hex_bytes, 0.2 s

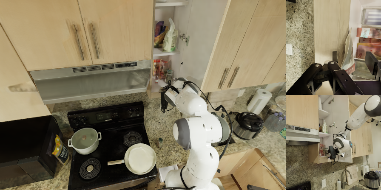R 180 798 984, -27 35 90, -10 -94 33, 51. Camera 1463, 0 65 76, 100 0 0

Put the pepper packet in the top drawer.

80580080B8078047FCE0E
